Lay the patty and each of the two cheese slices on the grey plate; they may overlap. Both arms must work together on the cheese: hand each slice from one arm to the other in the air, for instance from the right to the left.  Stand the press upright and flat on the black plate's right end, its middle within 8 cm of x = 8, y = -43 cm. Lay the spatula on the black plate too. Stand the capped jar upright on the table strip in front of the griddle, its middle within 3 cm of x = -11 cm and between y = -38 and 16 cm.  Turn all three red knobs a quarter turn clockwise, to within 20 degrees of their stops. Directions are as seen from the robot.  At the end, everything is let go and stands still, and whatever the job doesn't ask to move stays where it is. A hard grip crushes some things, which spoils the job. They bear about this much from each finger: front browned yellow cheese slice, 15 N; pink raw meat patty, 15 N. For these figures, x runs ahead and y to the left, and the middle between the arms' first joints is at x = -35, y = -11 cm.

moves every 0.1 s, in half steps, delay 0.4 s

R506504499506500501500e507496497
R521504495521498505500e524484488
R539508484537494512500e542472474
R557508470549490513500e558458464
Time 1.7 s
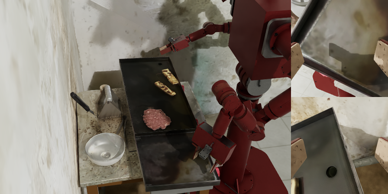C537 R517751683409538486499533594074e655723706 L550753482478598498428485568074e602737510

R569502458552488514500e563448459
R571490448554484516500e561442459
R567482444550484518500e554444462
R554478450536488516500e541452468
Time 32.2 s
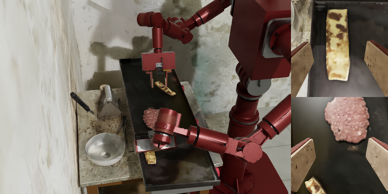C537 R511735580504591459401499488054e544711654 L501747499490577563599500515053e578706454

R510552633514458502500e495518596
R514544620512462500500e497512587
R514534595510470500500e502508569
R511520558506482499500e502504543
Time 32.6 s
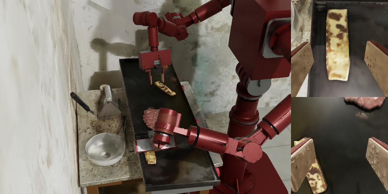C537 R509744602509594468408496462054e541715669 L501747499490577563599500515053e578706454

R505508523502492498500e502502516
R501502506
hold
hold
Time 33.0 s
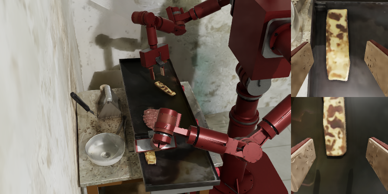C537 R512752624515597479420499440054e541717685 L501747499490577563599500515053e578706454

hold
R503512496500500500495
R503524492500500500495
R503526492
R505526493
R505528493
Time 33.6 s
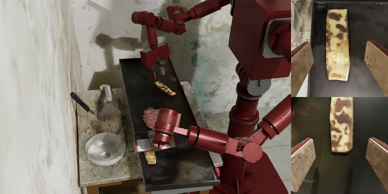C537 R513753625516597480422500437052e541718687 L501747499490577563599500515053e578706454

R505528493
R505526493e518516489
R505524493e518516489
R505516495
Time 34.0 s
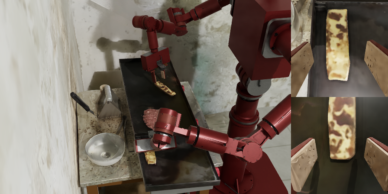C537 R513758624516597480422500438050e543720687 L501747499490577563599500515053e578706454

R500506498500500500495
R500500500500500500495
R500500500500500500493
R500500500500500500493
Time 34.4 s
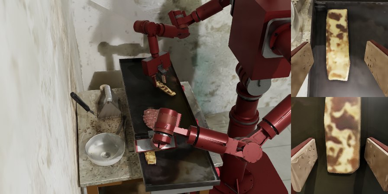C537 R514764623516597480422500438050e546722686 L501747499490577563599500515053e578706454

R500500500500500500493
R500500500500500500493
R500500500500500500493
R500500500500500500493
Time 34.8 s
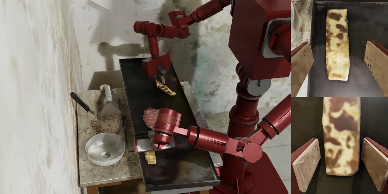C537 R514764622516597480422500438042e546723686 L501747499490577563599500515053e578706454

R500500500500500500493
R500500500500500500495
R500500500500500500495
R498488500500500500506
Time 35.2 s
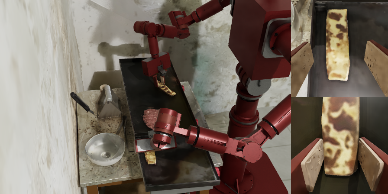C537 R514764622516597480422500438034e546723686 L501747499490577563599500515053e578706454

R498476500
R498472500
R498470500
R498472500
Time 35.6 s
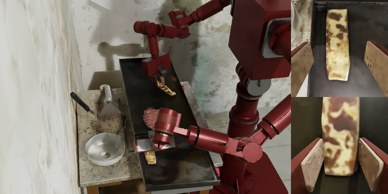C537 R515764623516597480422500438034e546722685 L501747499490577563599500515053e578706454

R496472497
R496470497
R498476500
R498490500e504502488
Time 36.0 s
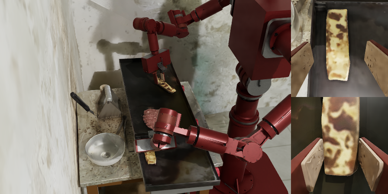C537 R514759623517597481422501438034e544721685 L501747499490577563599500515053e578706454

Re505504491
hold
hold
hold
